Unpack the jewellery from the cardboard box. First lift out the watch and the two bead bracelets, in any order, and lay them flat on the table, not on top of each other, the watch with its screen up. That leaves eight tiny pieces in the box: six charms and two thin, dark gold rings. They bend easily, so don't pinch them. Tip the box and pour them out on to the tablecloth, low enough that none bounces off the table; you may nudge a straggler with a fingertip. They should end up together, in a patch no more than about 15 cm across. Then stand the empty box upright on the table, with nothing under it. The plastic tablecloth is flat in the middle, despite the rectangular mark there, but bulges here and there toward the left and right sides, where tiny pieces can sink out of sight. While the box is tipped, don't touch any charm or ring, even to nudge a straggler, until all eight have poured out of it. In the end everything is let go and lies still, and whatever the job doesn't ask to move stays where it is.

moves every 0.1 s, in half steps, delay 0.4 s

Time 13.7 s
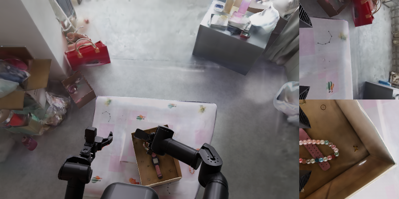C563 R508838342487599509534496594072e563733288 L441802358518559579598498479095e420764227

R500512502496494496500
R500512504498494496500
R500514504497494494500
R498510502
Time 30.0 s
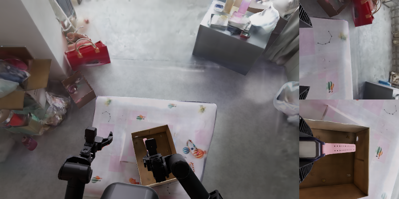C563 R507800318488590542596500527042e571758245 L441802358518559579598498479095e420764227

R434502482500480498490
R434502482500480500490
R432500480498480498490
R430500481498480498490e479488550
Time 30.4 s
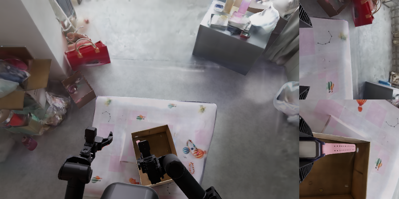C563 R497800315484590540593500537042e568758249 L441802358518559579598498479095e420764227

R426500481500480500490e481482556
R461502490502488498490
R457504488500486498490
R442506485498482498490e472486541
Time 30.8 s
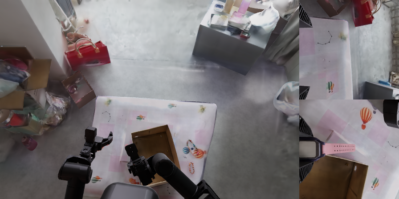C563 R482800311479591536587501549042e563757256 L441802358518559579598498479095e420764227

R432504482498480500490e469480549
R442520485500480496490
R444538483498480496490
R463530487498488498490
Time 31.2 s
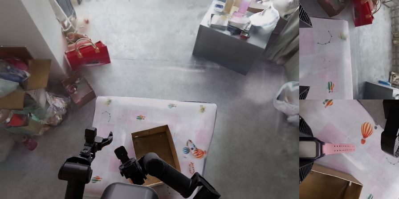C563 R471801308475591533581500559042e558755263 L441802358518559579598498479095e420764227

R483540494498492496490e490486523
R485560495496490496490e492484525
R492558499497490494490
R498560498497492494490
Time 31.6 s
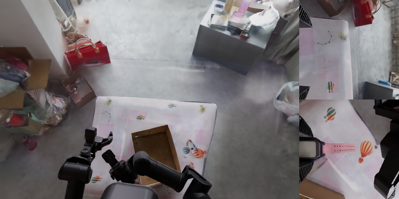C563 R461806305473592529573500568042e552752270 L441802358518559579598498479095e420764227

R498566498498492496490
R506574497497494494490
R506572495498494496490
R507572493498494496490
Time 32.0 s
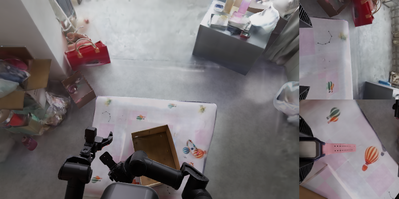C563 R458817304473593525568500573042e550751272 L441802358518559579598498479095e420764227

R509572493498496496490
R509570491498496498490
R513572489498496498490
R511548489
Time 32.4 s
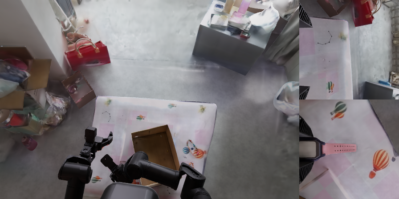C563 R460832303474594522565500576042e549751273 L441802358518559579598498479095e420764227

R509534489
R503532494500498500490
R505526491
R503514494
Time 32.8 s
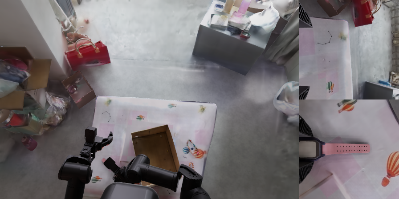C563 R462845302475595521563500578042e547751272 L441802358518559579598498479095e420764227

R498504496500500500514
R500500496500500500510
R498496498500500500518
R500494498500500500513
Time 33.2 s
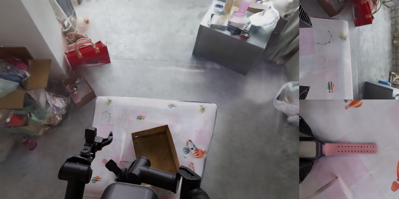C563 R463849301475595521562500578042e547752271 L441802358518559579598498479095e420764227

R502482500500500500509
R500470502
R499456506
R499448506
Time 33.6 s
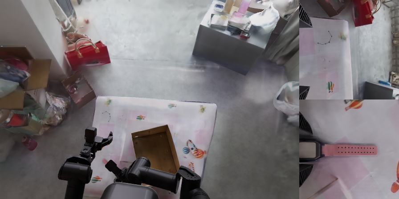C563 R462849300474594520562500578058e547752271 L441802358518559579598498479095e420764227

R499466506
R499486506
hold
hold
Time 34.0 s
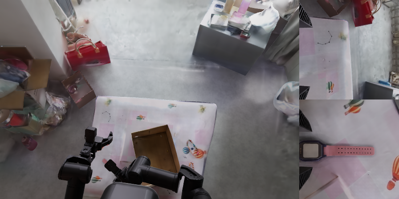C563 R463841300475595520562500578061e549751272 L441802358518559579598498479095e420764227

hold
hold
hold
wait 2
R502494502 L500502496500504500500
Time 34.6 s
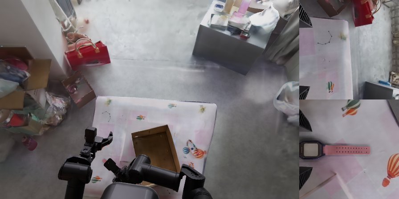C563 R462839301474594520562500578061e550751272 L441802358518559579598498479095e419764227

R504486502502504500500 L497506492500508500500
R509466509506510503500 L492516481500516500500
R513454509507514507500 L489522471500522502500e418476484
R518444516511520509490 L482528463498526502500e406470485
R520438518513522511490 L482530462498530504500
R515450511509516509492 L487526469498522502500
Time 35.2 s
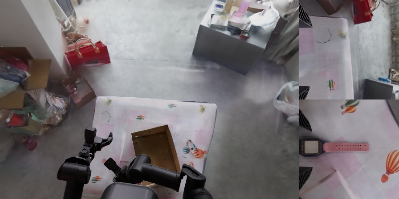C563 R464836302475594523565498576061e553751271 L442802356524558578596497472095e414762226

R522452516511520509492 L485526469498522502500
R526446524515526513494 L488526463500530502500
R521464512509518509500 L483524471498520502500
R524474516511520509500 L485528469498520502500
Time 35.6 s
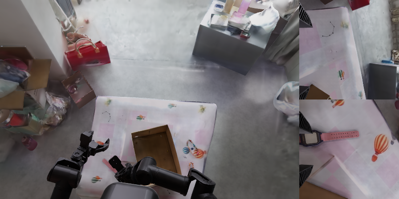C563 R468825306474590534575497566053e561753266 L439807350537558572589499455095e400757223

R533474527515526511500 L488526463500530500500
R525486514509518507500 L485526471498520502500
R521494512509516507500 L488522475498516502500
R526498520511518509500 L495518472500522502500
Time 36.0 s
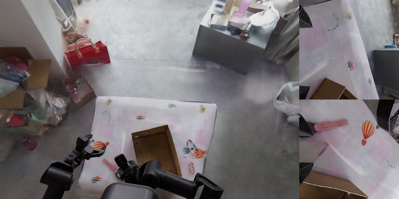C563 R473816311474584547585496553047e567754261 L438810344550558565580499440095e392753222

R528504515509516507500 L487524473498520502500
R515502509504510504500 L492516481498514500500
R511500507504510504500 L493512485500512502500
R513500511507510505500 L495510488500512502500
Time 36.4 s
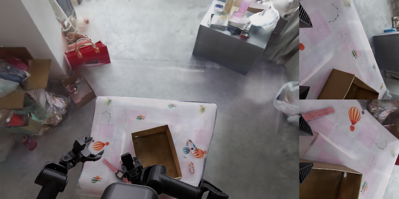C563 R480814316477578558592497540047e572754255 L436814338559558556569500427095e387750223

R513504507504508504500 L495512486498510500500
R511504505502506504500 L497510488500510500500
R511502505502506504500 L497508490500508500500
R513502507504508502500e500506482 L495508490500508502500
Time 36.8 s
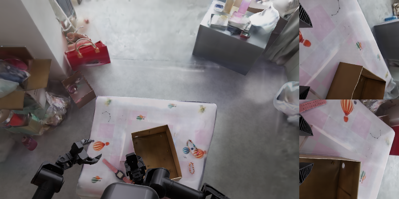C563 R483814318480575563595498532047e574755252 L435817334564559550561500421095e384748225

R509502507504508502500e498506480 L495508490500510502500
L497506494
hold
hold
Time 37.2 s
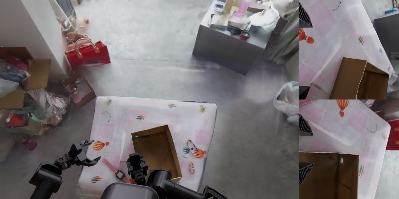C563 R486814320482573566596499528047e575755250 L434818332567559546556500417095e383747226

hold
hold
hold
R498516502500500502495
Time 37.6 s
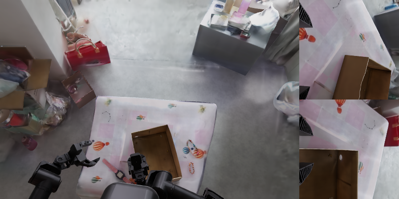C563 R486814320482572567597500526047e574756248 L434819331568559544554500416095e383747226

R499532508500500500495
R499554510498500498490
R495558511498500500493
R499552508500502498495
R498540504500500498485
R496532502498500500486
R500520502500500500475
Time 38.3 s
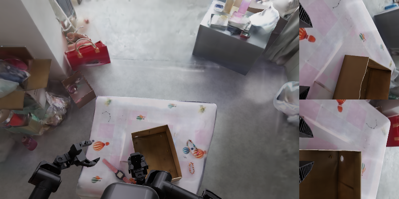C563 R485823323482572567597501525038e572757248 L434819331568559544554500416095e382747227

R498508498500500500481
R498504496500500500479
R498502496500500500487
R500490496500498498494
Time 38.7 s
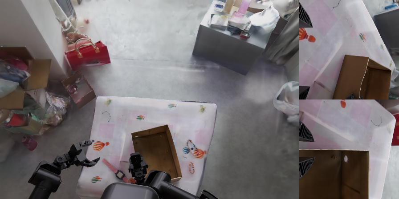C563 R485829325483572567597500525022e569758248 L434819331568559544554500416095e382747227

R500478496
R500468500
R502464504e505500493
R503476506e501502494
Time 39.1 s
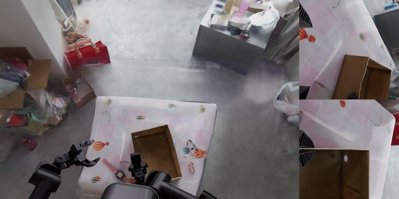C563 R485829324483572567597500525004e569758248 L434819331568559544554500416095e382747227

R502492504
hold
R502498504
R502498504
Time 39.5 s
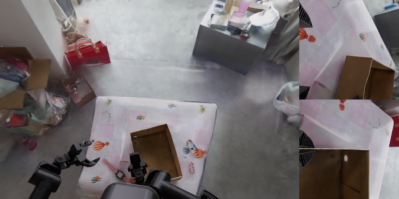C563 R485823324482572567597500526004e570758248 L434819331568559544554500416095e382747227

R502498504
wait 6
R505490506496502502497
R509482511492504505497
R519460528487508511497
R526444538481512514497
R535428553479516516497
R534424557478518520497
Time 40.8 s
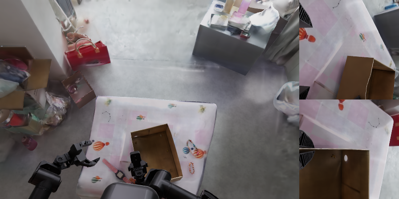C563 R486822325482574565597502524004e571757249 L434819331568559544554500416095e382747227

R536426557478522520497
R533430553480522520497
R527436550480522522497e490496521
R527440548480524522497e486498519
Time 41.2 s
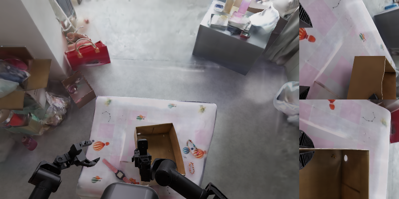C563 R491810332479582553598517512004e573755253 L434819331568559544554500416095e382747227

R524446544480526524497
R524450544482524524497
R520456542484524524497
R518458540484526524497
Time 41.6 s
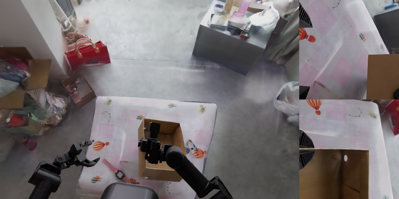C563 R497797342474586543594532493004e573752259 L434819331568559544554500416095e382747227

R515464535484526526497
R516464537486526525497
R513470535488526525497e509492509
R509472533488526525497e511490507
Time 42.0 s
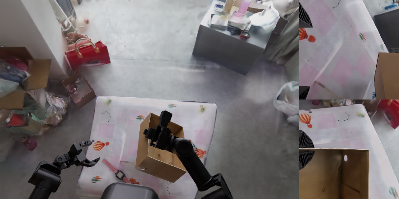C563 R502788350466586538584545471004e572751262 L434819331568559544554500416095e382747227

R511478529490526525497
R509480527491526527497
R506484526493526529497
R505488528495526529497e499506488
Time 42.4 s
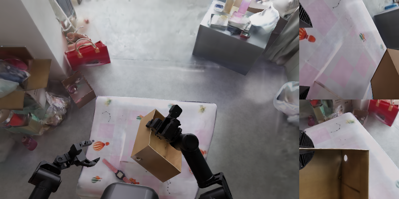C563 R505781357458583537568556452004e571751263 L434819331568559544554500416095e382747227

R502494524494526527497e501506486
R504496522496526524497
R498498518498526526497
R498500518499526528497
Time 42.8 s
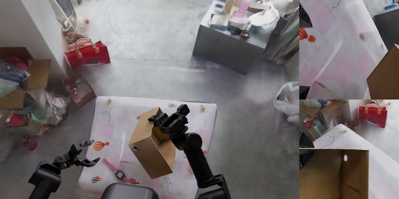C563 R506777363449575542544564438004e570752262 L434819331568559544554500416095e382747227

R498504518501526528497
R498506518501528528497e489514473
R495510515502528526497e491512473
R493514513504526524497
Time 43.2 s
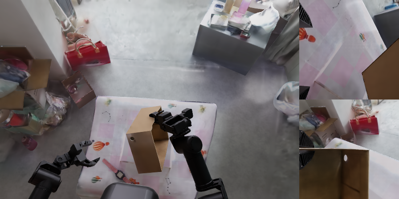C563 R507776368446567551520569430004e567755258 L434819331568559544554500416095e382747227

R489520509504526526497
R491520513507528527497
R493522511506528526497e487512469
R491522509506528526497e494508474
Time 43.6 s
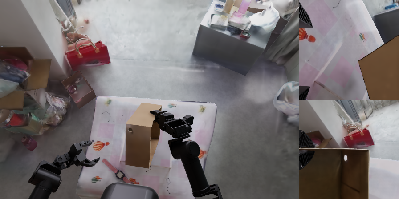C563 R507778372446555564492572431004e564758252 L434819331568559544554500416095e382747227

R486520503510526521497
R482520500510526523497
R486520497508522521497
R496518496508518519497e505502485
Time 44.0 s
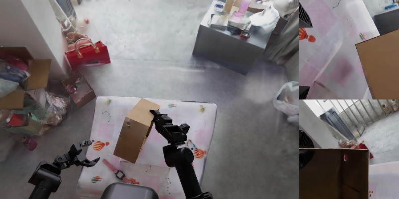C563 R507780376452540578464572441004e557761246 L434819331568559544554500416095e382747227

R505512493509510515497e533496493
R505512489507502509497
R507508487507500509497
R511510487507500509497e533494493
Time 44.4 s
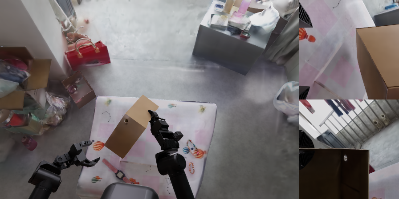C563 R505783377461527588443569454004e553763241 L434819331568559544554500416095e382747227

R517512488507500509497e540492498
R511510489507498509497
R507510489507500509497
R513514489505500510497
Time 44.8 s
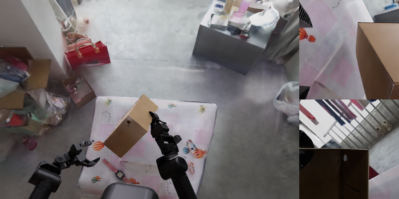C563 R507785375461519590438567459004e558763239 L434819331568559544554500416095e382747227

R515514489505500510497e524494500
R517512490507502509497e524494502
R509514489507500509497
R507514489507498511497
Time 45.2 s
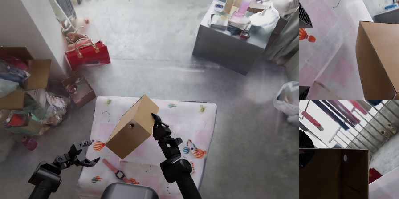C563 R509786373458512590434564461004e563762238 L434819331568559544554500416095e382747227

R511516491507500509497
R511514493505502508497
R508510495503500506497
R506508495505500508497
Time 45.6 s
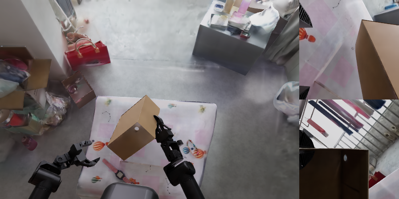C563 R511788371458504591429561465004e566761238 L434819331568559544554500416095e382747227

R508508495507500509497
R504508496
R502506498
R500500498
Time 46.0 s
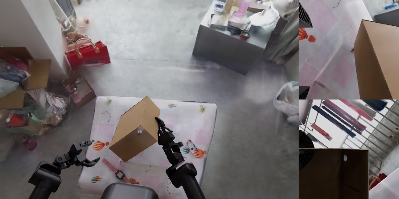C563 R514790370458498591426559467004e566761239 L434819331568559544554500416095e382747227

hold
hold
hold
hold
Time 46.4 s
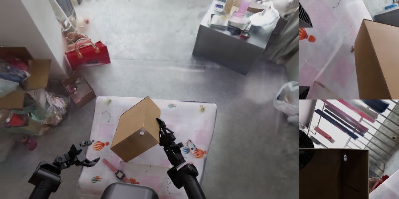C563 R515791369458496591425558468004e566761240 L434819331568559544554500416095e382747227

hold
hold
hold
R500496498500498498497
R502494498498494496497
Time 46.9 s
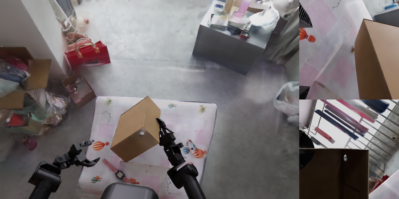C563 R515791369458496591425558468004e566760240 L434819331568559544554500416095e382747227

R504484496493488491497
R508476495490484483497
R510464495490478479497
R509462493490476477497e534486495
R510464495492476475497e528488499
R509466493492478475497
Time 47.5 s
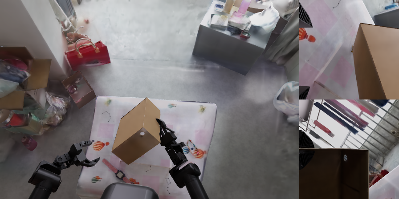C563 R515790368451504587432561459004e570759239 L434819331568559544554500416095e382747227

R511472493493478473497
R507472491496476474497
R503480488494476474497e520486520
R501484486493476473497e512488521
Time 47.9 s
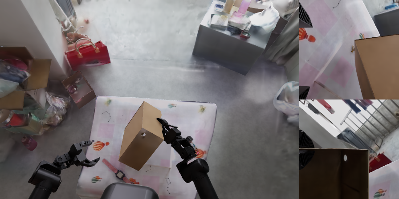C563 R516785365438522576453567443004e578756239 L434819331568559544554500416095e382747227

R501480490498478474497
R505480491499478472497
R500486484499476472497
R496484482501476472497
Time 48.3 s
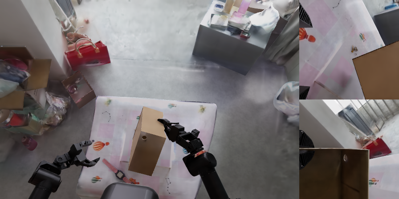C563 R516782362431538562478570432004e585751243 L434819331568559544554500416095e382747227

R496484482501476472497
R494482482501476472497
R496486482503478472497e506486524
R494488480505478471497e504488520
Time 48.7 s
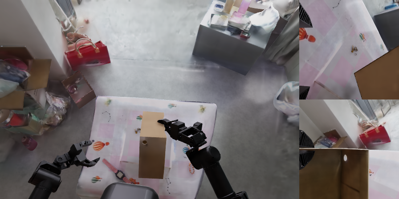C563 R517779359431553550504572430004e589747248 L434819331568559544554500416095e382747227

R492494477505478471497
R490496477507476471497
R490504477509476471497
R490506477509478471497
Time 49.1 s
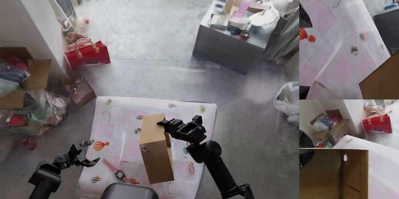C563 R516777355436566540530569434004e591743253 L434819331568559544554500416095e382747227

R489512473509478471497
R487514471511476471497
R487520471513478473497
R485522471513478473497
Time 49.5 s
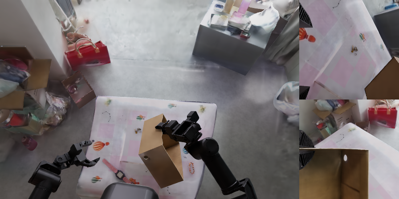C563 R515778350445576534554563445004e592741257 L434819331568559544554500416095e382747227

R485530467513478473497
R481530470516480474497
R481536468516480474497
R479540466516480474497
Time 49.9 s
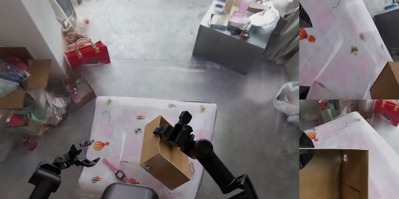C563 R512782344456584533574554461004e592740258 L434819331568559544554500416095e382747227

R476546462518480476497
R472548460518480476497
R470554457518480478497e480528476
R470556459520480478497e477530472
